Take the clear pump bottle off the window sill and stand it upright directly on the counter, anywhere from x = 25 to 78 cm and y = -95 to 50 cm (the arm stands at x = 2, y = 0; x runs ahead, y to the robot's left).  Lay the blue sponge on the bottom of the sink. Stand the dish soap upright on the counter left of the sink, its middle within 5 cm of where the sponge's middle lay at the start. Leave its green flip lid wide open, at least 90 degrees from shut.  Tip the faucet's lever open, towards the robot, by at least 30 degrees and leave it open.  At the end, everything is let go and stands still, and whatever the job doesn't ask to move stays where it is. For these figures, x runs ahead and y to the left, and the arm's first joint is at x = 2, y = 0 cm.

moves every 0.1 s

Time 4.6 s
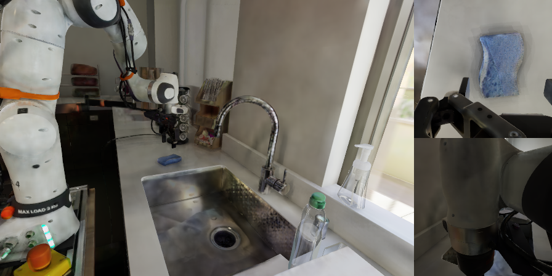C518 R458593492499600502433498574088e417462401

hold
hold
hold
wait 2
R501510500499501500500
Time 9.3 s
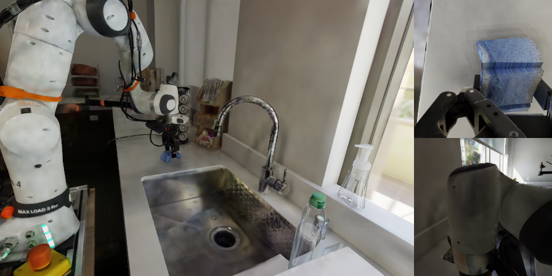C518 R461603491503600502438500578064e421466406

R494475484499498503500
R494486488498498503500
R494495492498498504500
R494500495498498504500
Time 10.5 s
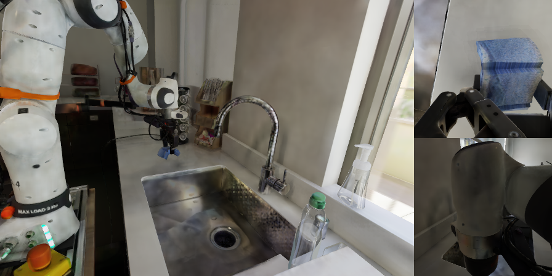C518 R459598487500600500436500577064e418463401

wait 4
R504502490500502500500
R507501479500503500500
R513501458500506500500
R517499440501508500500
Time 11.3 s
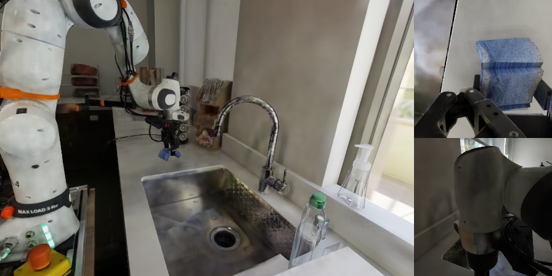C518 R461599482498600499439500579064e418462399

R521496424501510499500
R523493416502511497500
R523495412502511496500
R522498412503511496500
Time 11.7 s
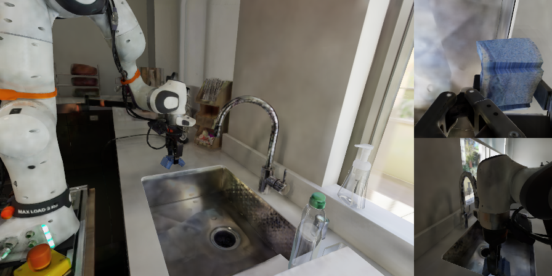C518 R469599459496600498448500585064e414458392

R523510416503510496500
R524520420503509496500
R526537431502507496500
R526550440502505497500
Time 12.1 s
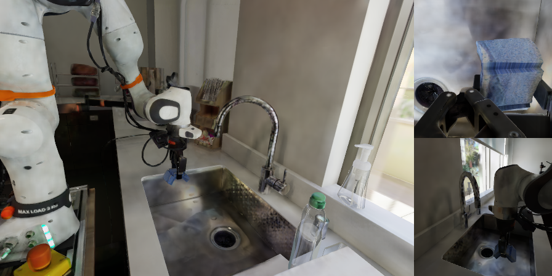C518 R476605436497600499456499590064e414457386

R527563454502503497500
R528574464501501497500
R527580472
R527582478
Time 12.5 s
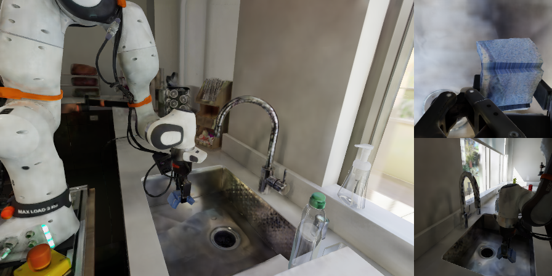C518 R482624423499600500459500591064e429464390

R525577485
R523572490
R519563494
R515555497501498498500
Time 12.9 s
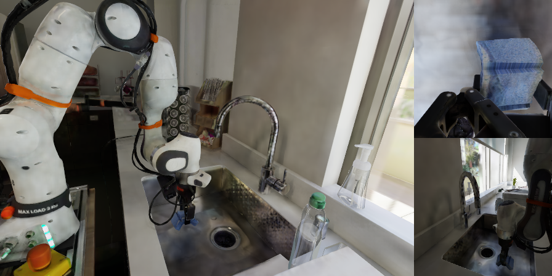C518 R486643419497600500459499591064e446477396

R512546500501498497500
R510538501501498497500
R508525501501498497500
R507515501501498497500
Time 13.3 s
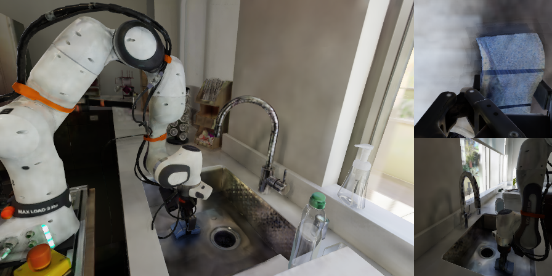C518 R488654419497600500459499591064e453486399

R506507501501498497500
R505502501501498496500
R504500500501498496500
R503500500501498497500
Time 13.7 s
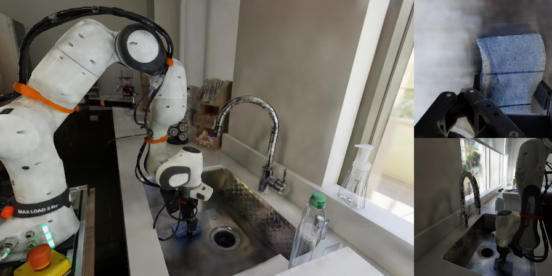C518 R489655420498600501459499591064e454487399

hold
hold
hold
R498500499
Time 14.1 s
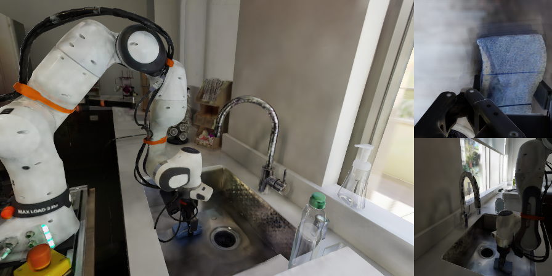C518 R489655419500600501457499590064e454488399

R498499500
hold
hold
hold
hold
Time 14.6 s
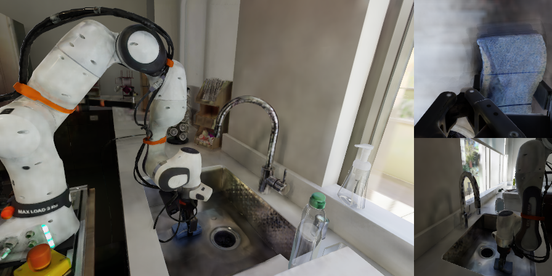C518 R489655419500600501457499590064e454488400

R500499500500501500522
R500499500500501500522
R500499500500500500520
R500499500500500500511
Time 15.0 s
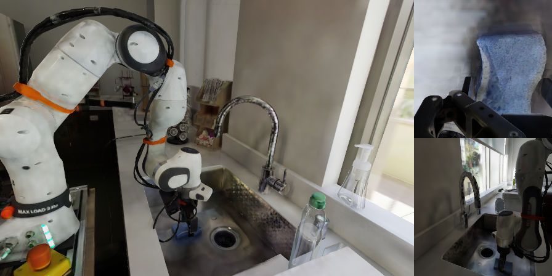C518 R489655419500600501458499591085e454488400

hold
hold
hold
hold
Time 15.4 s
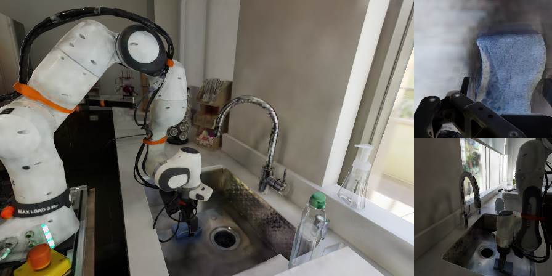C518 R489655419500600501458499591086e454488399

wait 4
R503487498
R505474496
R511453490
R515436482500500500500
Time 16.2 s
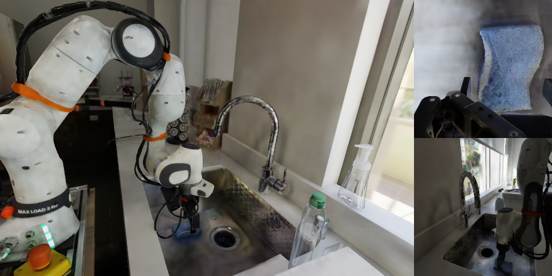C518 R492649419502600501459499591086e451483397

R522424473500498499493
R526417465501496498493
R530418457502494497488
R532422453502494496494
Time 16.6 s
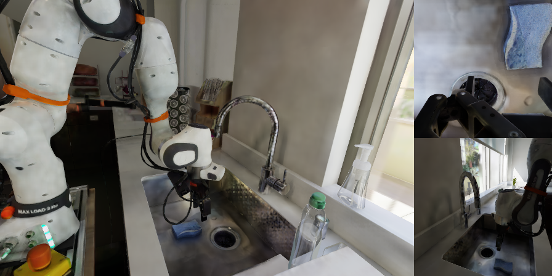C518 R503627410507600503458500591075e440469385

R533427451503493496488
R534430453503493496493
R537432458504493495485
R541433463504492495491
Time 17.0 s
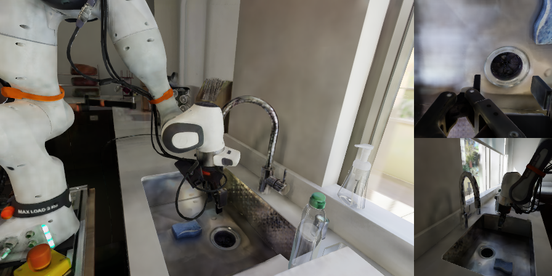C518 R513609396513599506455501589063e428461376

R551435477505492494482
R561437488506491494489
R570445507507491494481
R576453520507491494490
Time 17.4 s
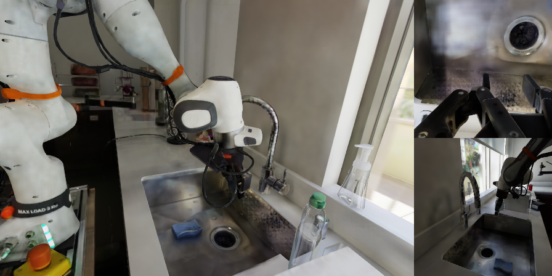C518 R532587389523597510450502587040e421459374

R580464534507492495480
R583474544508492495489
R586482549508492496479
R588486552508492496488
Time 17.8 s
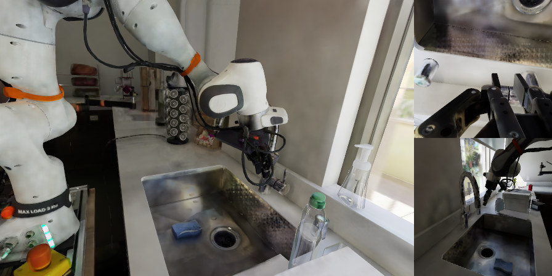C518 R553575399530594516446503584020e429462374

R585488549508492496480
R582489546507493496489
R569493538506494498486
R558496531505494499494
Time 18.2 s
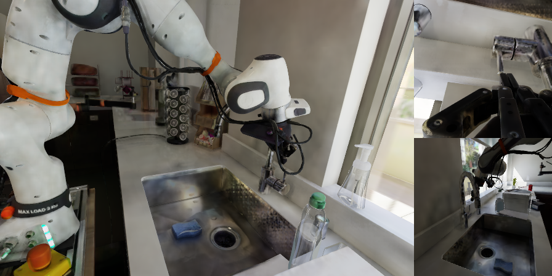C518 R572569411535591522443502582002e440469376

R540501520503495500500
R526504512502496501500
R516506506501496501500
R510507504501497502500
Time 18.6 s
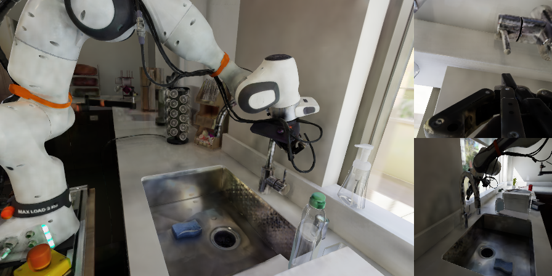C518 R579568414536590524442501582000e446473376

R507507504501497502500
R506507504501497502500
R506506503501497501500
R505504503
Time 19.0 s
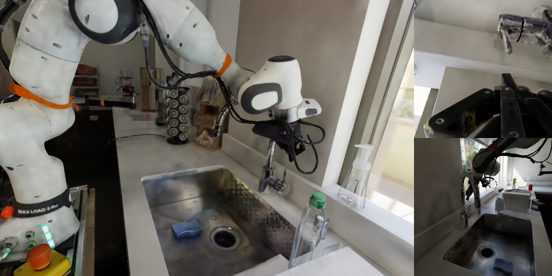C518 R580569414534591525441501581000e447474376

R503502502
hold
hold
R499498499
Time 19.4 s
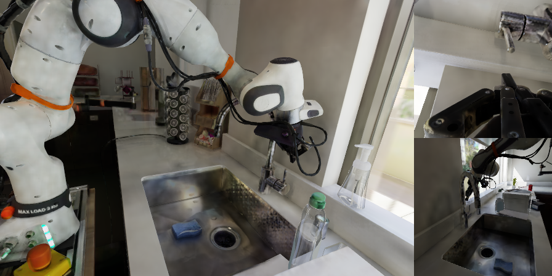C518 R581570415534591525440500580000e448475376

R498498500
R498499500
R498499500
R498499500
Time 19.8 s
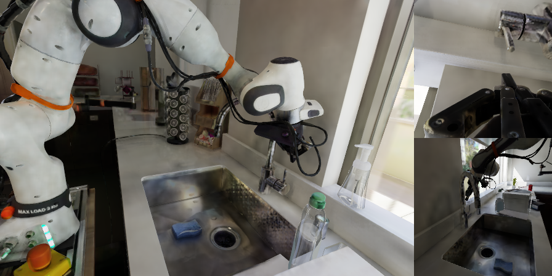C518 R581570415534590526440500580000e449475376

R498499500
R498499499
R498499499
R499507501
R500515502
R502524504
R504532506
R506535507
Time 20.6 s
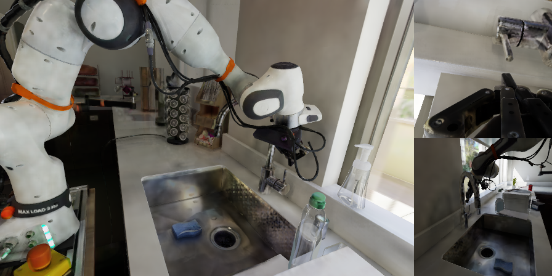C518 R580575415532591526440498580000e450477376

R509534507
R510524506
R510514504499500497500
R504505499499500497500
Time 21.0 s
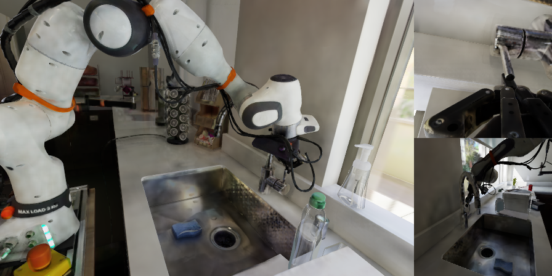C518 R580582416531591527440497580000e452479376

R499499496499500496500
R493498492499501496500
R487498489499501497500
R481500487
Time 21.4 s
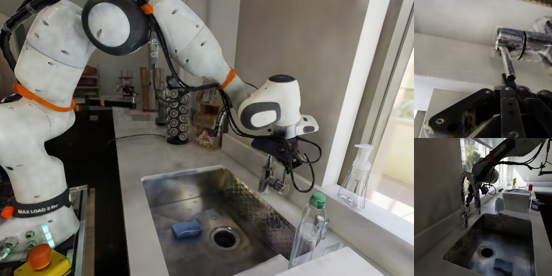C518 R579582415531591526439498580000e452478376

R477501485
R481501488
R482503489
R484504490
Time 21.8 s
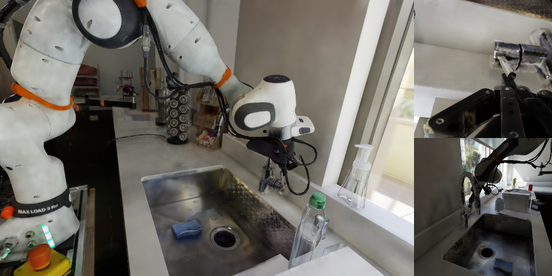C518 R575582413531591526439498580000e449476375

R485504491
R487504493
R488504493
R489504493
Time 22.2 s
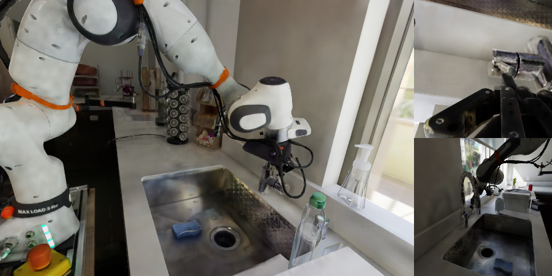C518 R572584411531591526439498580000e448474374

R489504493
R489505493
R491504494
R493502495
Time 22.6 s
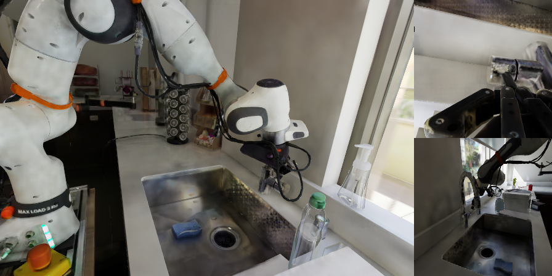C518 R570585410531591526439498580000e447474374

R495500496
R496499497500501497500
R496499497
R497499498
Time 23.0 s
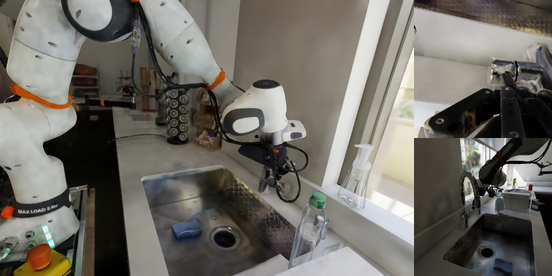C518 R569585410533591526440499580000e446473374

R498500499
hold
hold
R502500501
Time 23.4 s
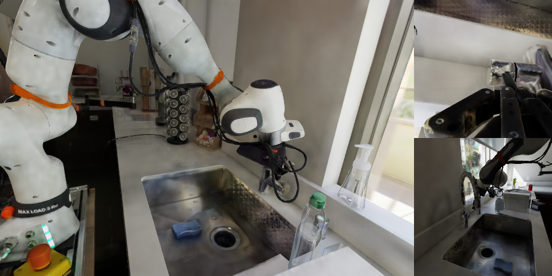C518 R568585409534591526440500580000e445472374

R502500501
R502500501
R502500501
R502500501
R502500501
R502500501
R500489498
R498477495
R494459487500500500514
R488444481500500501506
R481435467500501501517
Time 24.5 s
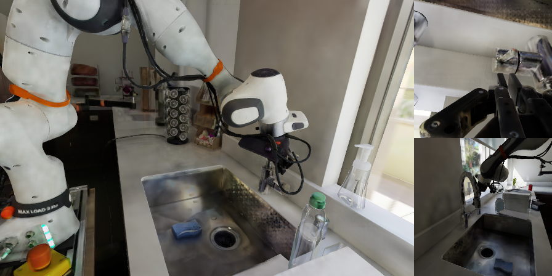C518 R569575406536590526441500581009e440469373

R475431457500503501508
R470432448500504501526
R466435443500504502517
R466443437500504502530
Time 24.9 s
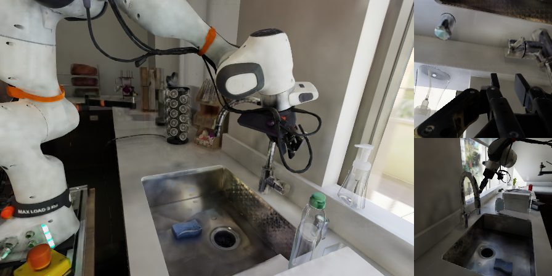C518 R565554392539589526444500583030e427461371

R467449432500505501523
R471463425500505501529
R473474420501505501521
R477489417501504502524
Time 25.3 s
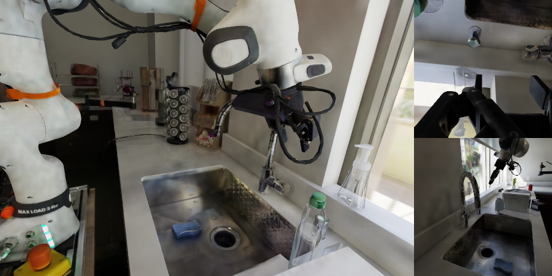C518 R559541369541588523449501586062e417457370

R481499415501504502515
R484505421501503502520
R487507428501503502514
R490506444501502502511
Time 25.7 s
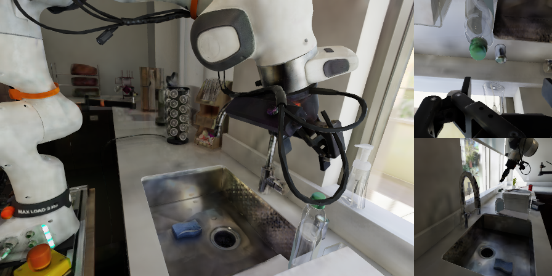C518 R554542344543588521453501588085e415457367

R494505456
R499503475
R502501489
R504500497
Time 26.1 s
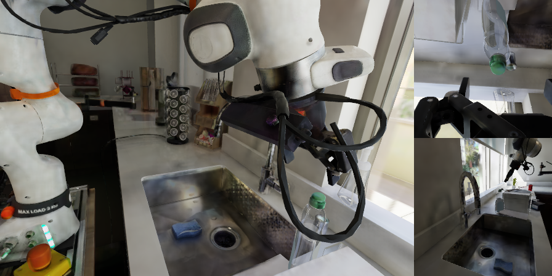C518 R552543336543588521454502589088e415457365

R504500500
R504500500
R504500500
R504500499
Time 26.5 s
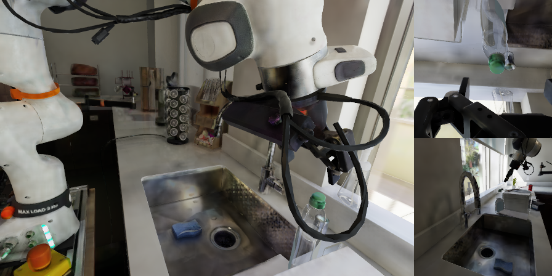C518 R552543336542588522453501588088e416457365

R503501498
R502501498
hold
hold
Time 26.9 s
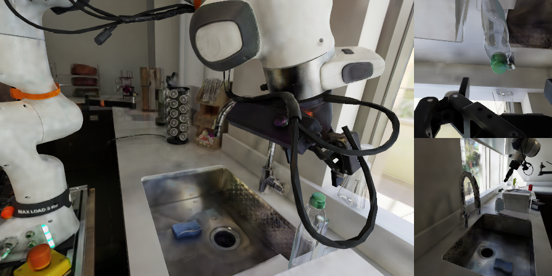C518 R553543335541588522453499588088e417458364

hold
hold
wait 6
R501508502500504500493
R504516504500507500493
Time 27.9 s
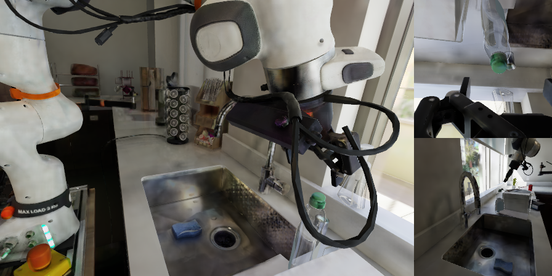C518 R553543336541588523453499588084e418458364

R509528507500511499485
R514538509499514499491
R517541509499512499486
R517540508499509499494
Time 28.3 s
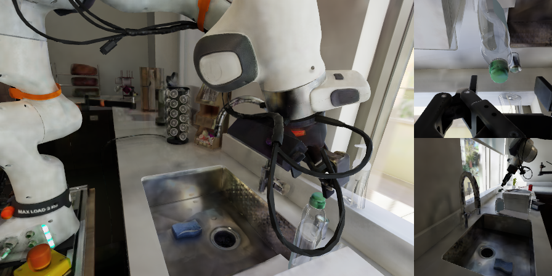C518 R555550338543588519461499592071e420459364

R516534505499506499491
R516528502499504499500
R512518501499504499500
R510510500499503498500
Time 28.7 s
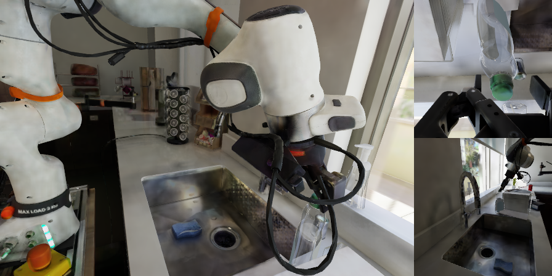C518 R558560339542589518463499593061e425461363

R509504500500503498500
R508501500500503498500
R508500500500503498500
R507500501500503498500
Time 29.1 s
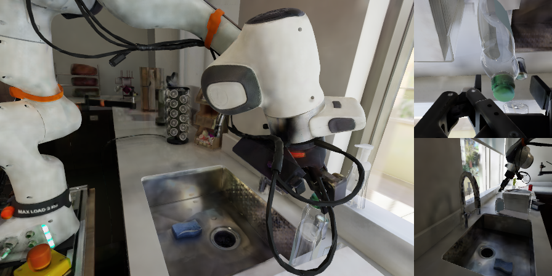C518 R559560339543589517464499593061e426461363

R506501501
R504502500
R502502499
R501502498
